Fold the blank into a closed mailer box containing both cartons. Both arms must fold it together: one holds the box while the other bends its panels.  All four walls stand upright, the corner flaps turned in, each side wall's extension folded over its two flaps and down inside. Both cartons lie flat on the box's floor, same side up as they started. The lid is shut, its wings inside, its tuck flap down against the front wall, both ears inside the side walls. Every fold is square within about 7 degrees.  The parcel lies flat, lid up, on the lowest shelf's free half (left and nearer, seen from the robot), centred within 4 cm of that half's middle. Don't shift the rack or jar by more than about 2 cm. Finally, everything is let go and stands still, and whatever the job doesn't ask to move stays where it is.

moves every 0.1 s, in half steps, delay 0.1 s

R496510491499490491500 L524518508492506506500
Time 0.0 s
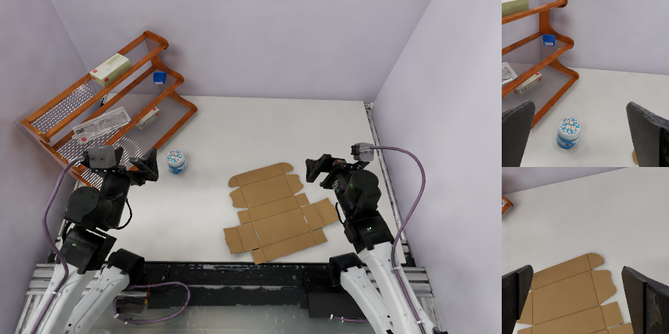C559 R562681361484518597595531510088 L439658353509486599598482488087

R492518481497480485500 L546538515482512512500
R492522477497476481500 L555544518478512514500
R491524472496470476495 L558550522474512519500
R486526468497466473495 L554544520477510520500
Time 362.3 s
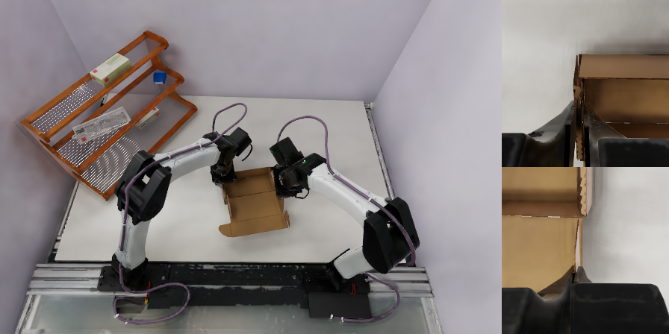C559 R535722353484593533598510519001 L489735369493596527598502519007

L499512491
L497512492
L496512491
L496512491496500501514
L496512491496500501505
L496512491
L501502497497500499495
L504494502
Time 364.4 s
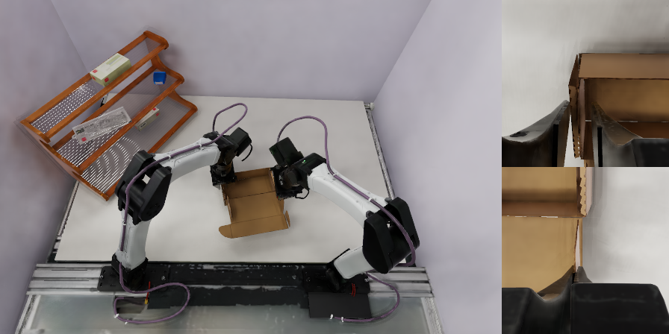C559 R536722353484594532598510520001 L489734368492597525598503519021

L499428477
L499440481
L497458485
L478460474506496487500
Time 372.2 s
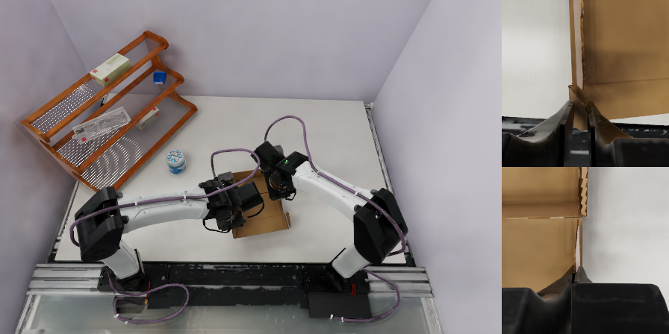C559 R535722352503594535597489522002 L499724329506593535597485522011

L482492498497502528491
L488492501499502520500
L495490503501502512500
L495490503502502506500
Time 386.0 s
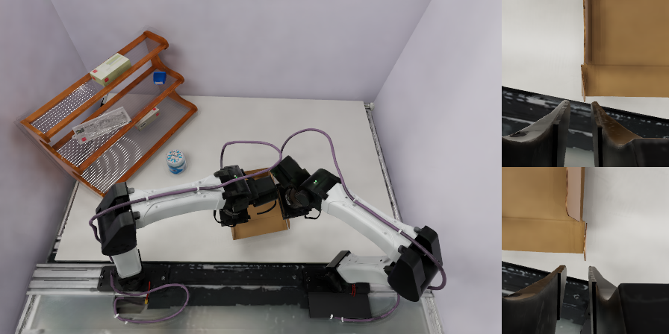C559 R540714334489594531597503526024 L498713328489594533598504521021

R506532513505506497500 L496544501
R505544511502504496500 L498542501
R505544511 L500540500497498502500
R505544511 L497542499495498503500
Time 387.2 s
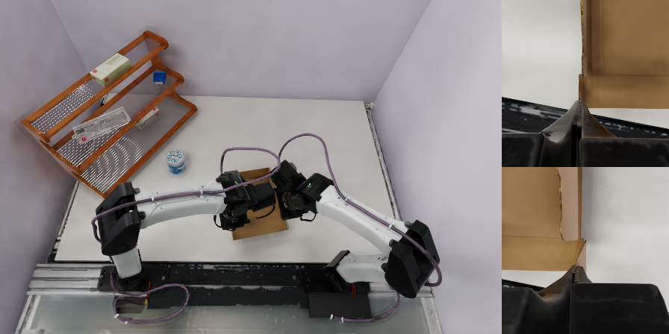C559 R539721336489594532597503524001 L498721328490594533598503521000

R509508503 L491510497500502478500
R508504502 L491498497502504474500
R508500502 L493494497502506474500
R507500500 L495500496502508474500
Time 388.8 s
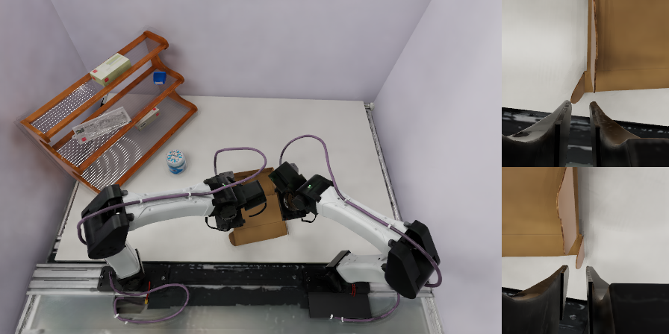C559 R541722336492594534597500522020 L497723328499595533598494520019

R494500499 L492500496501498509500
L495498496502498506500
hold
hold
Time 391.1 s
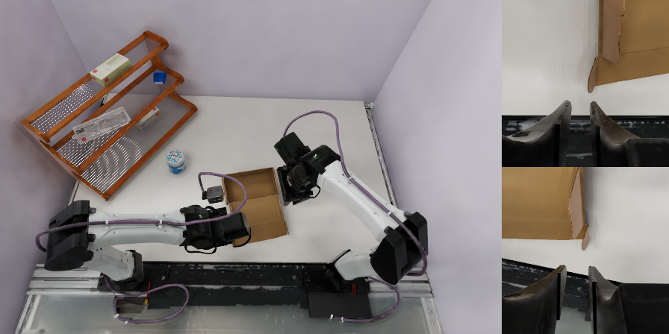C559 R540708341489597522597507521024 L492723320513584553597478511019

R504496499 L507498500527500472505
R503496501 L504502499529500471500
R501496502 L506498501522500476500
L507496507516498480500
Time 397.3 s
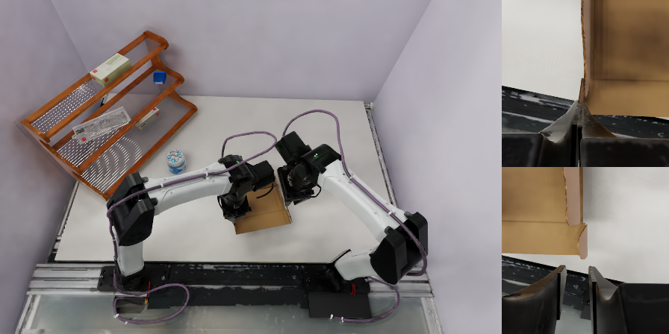C559 R541707341489597521597506524024 L499720331490599514597506523000

L498502497
hold
hold
hold
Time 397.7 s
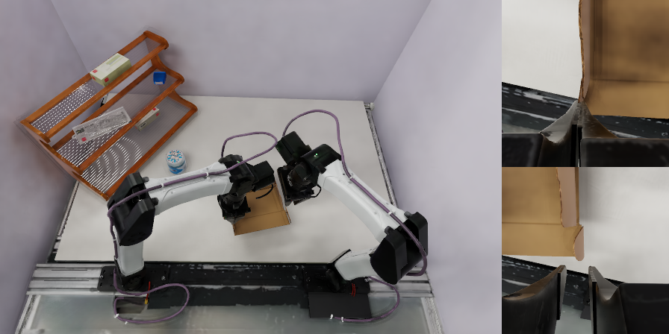C559 R541707341489597521597506524024 L498720331489599512597508523000

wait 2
R506504501493500507508
R508506502487502513508
R513510501482502519514
R513514498481496522509
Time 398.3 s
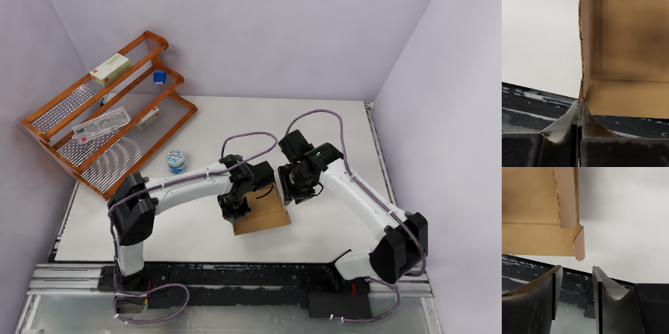C559 R542707342486597519597510521033 L498720331489599512597508523000

R504512492485492517506
R501510490491490511500
R491522487494490506500
R491538487497492502500
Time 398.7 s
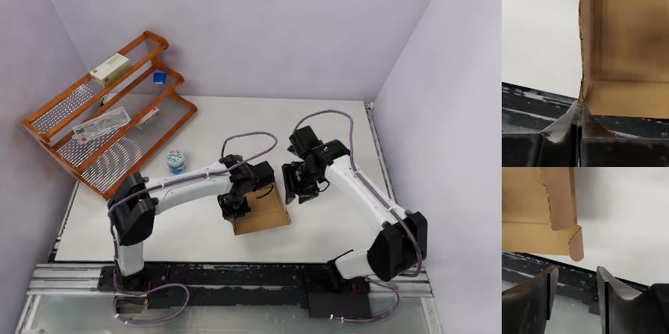C559 R543708343478597513596519519040 L498720331489599512597508523001

R491550487497494502500
R491548489
R487536494
R488522496
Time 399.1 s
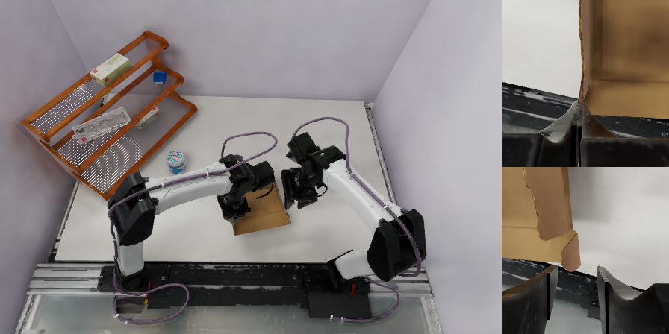C559 R544715341479597511596519519040 L498720331489599512597508523001

R488510496
R498504497
R507502496
R513504494
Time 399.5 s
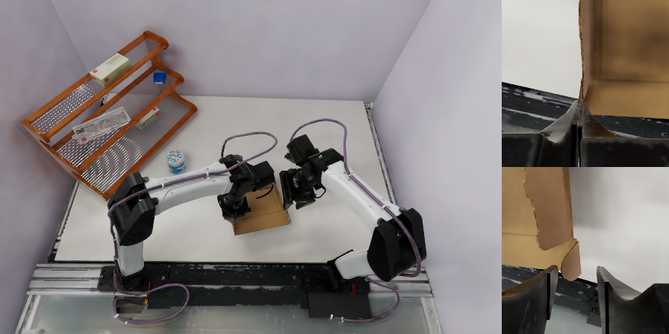C559 R543717342478597512596520520040 L498720331489599512597508523001

R517502493
R518502495
R518502495
R520500494500494500500
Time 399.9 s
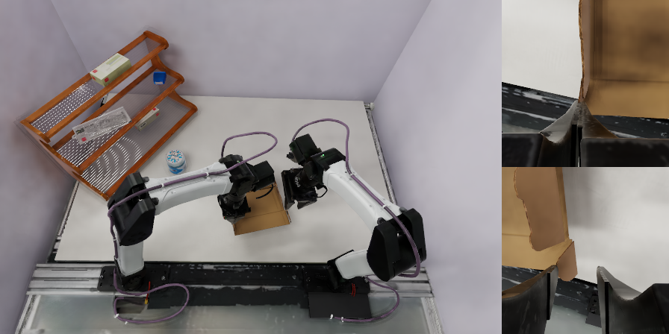C559 R544717342477597512596520519040 L498720331489599512597508523001

R519500492500494500500
R513500491498494501500
R508500487498494501500
R506500487498494501500
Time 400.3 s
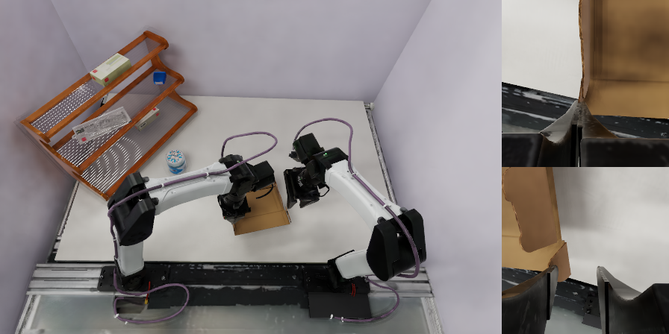C559 R546717343477597512596520519040 L498720331489599512597508523001

R506500487
R506500487
R504498488
R503498491
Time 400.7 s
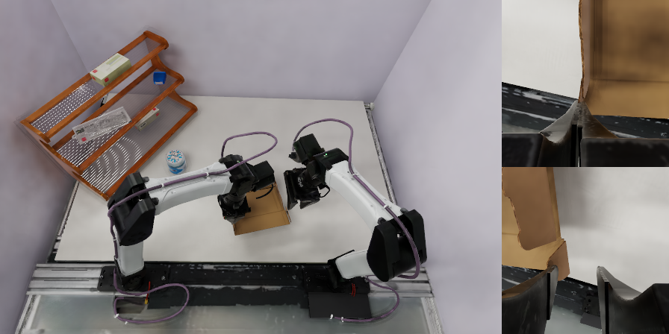C559 R546717343477597512596520521040 L498720331489599512597508523001

R503498493
R503502493
R502502496
hold
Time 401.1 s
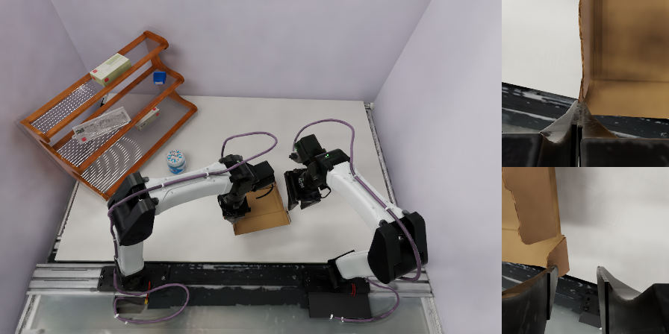C559 R546717342476596512595521522040 L498720331489599512597508523001

hold
hold
hold
R504480507
R508460512
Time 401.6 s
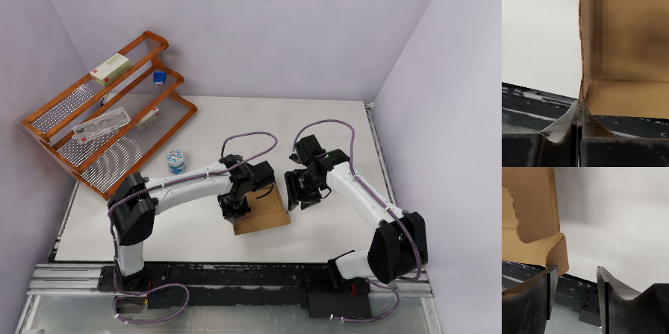C559 R547717341477597511595521522040 L498720331489599512597508523001

R501454512
R488454515
R480472506
R477486501
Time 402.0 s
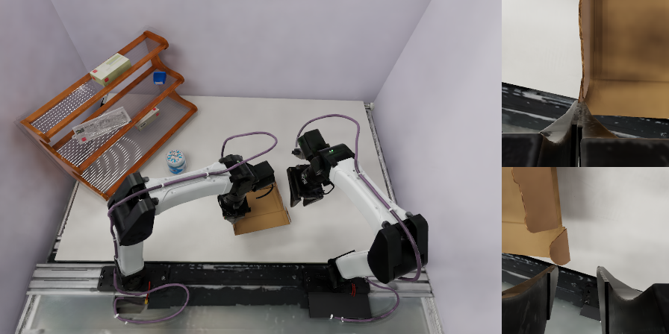C559 R548712342477597512596521521040 L498720331489599512597508523001

R474490500
R471492503
R473490506
R479490509
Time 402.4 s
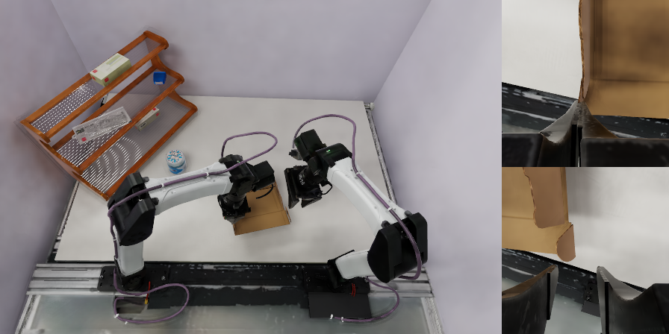C559 R546712341477597510595521522040 L498720331489599512597508523001

R484490513
R487490513
R487490513
R487490513
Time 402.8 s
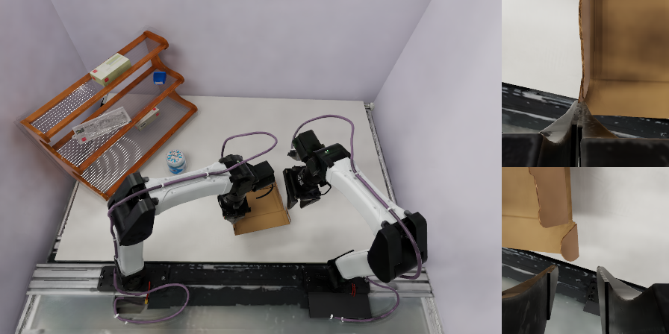C559 R545712341477597510595521522040 L498720331489599512597508523001

R489492512
R494496509
R499498506
hold
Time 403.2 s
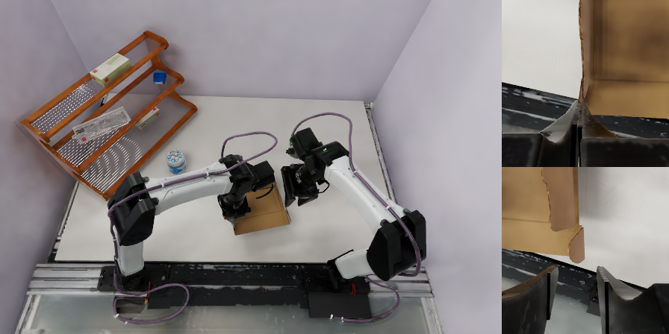C559 R543711342476597510595521521040 L498720331489599512597508523001

hold
hold
R497514499
R496530498
R495542496
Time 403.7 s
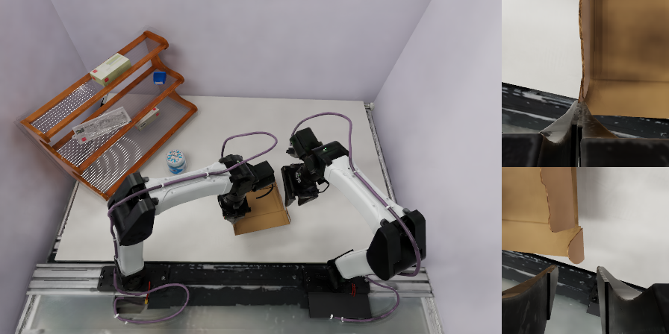C559 R543711342476597511595521521040 L498720331489599512597508523001

R494552492
R497546492
R496530498
R500520500
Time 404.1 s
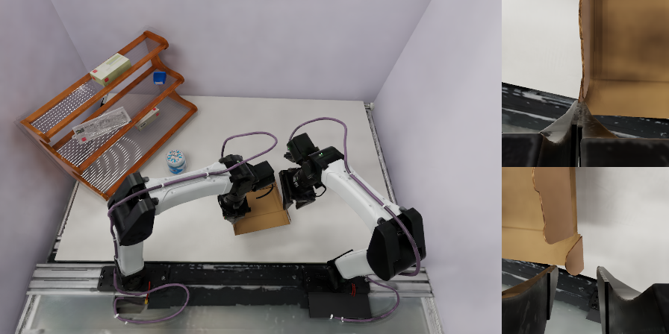C559 R542716341477597511595521521040 L498720331489599512597508523001

R507514500
R513516498
R521516498
R525516498
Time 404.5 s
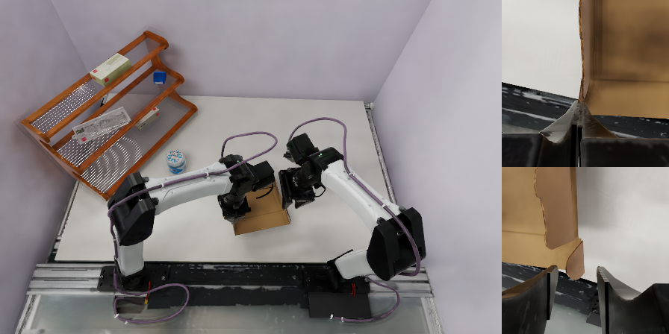C559 R542716342476596512595521521040 L498720331489599513597508523001

R525514498
R527514497
R526514495
R523514495
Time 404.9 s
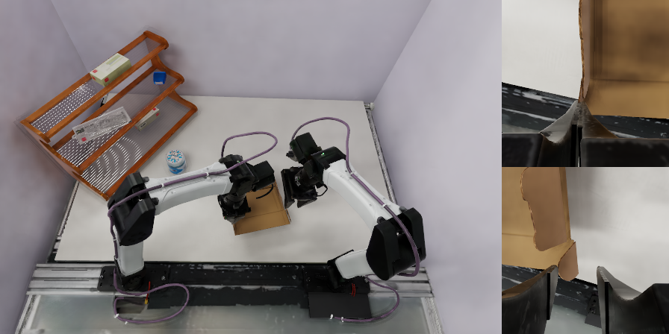C559 R544716343477596512596521520040 L498720331489599513597508523001

R519512492
R514512488
R512512489
R511512488
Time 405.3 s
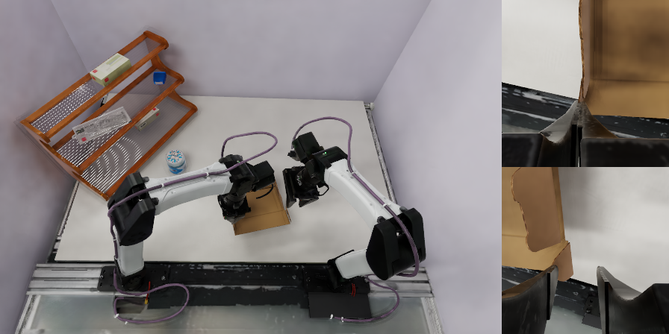C559 R545717344477597512596520520040 L498720331489599513597508523001

R511512488
R509508492
R502502496
hold
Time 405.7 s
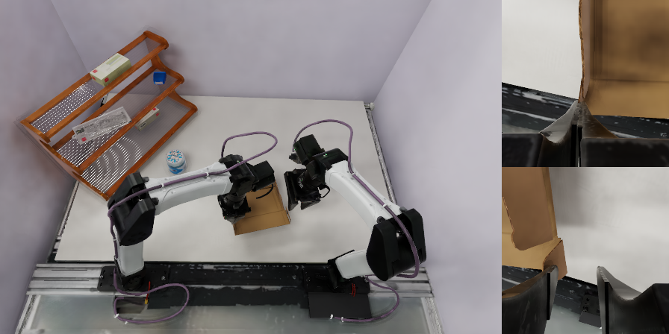C559 R547718342478597511596520521040 L498720331489599513597508523001

hold
hold
hold
hold
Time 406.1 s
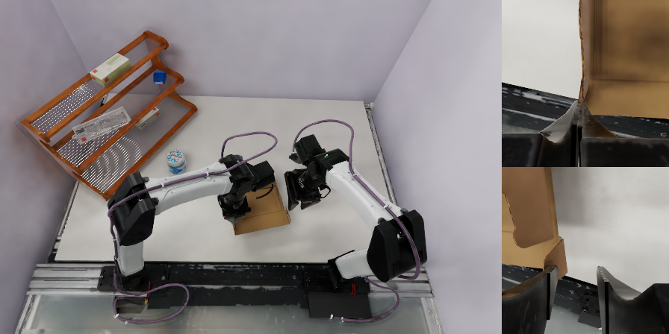C559 R547718342477597511595520522040 L498720331489599513597508523001

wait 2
R503478501
R507456503
R498448501499500498500
R492446503501498497500
R487462494499498496507
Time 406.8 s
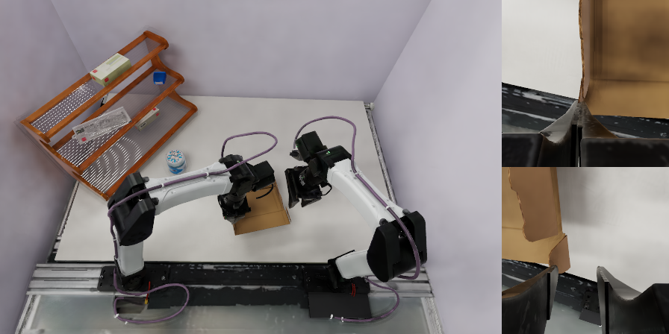C559 R547714343476596512595521522040 L498720331489599513597508523001

R488476489496498493507
R485482488497498492505
R488484493497500492500
R493488497498502494500
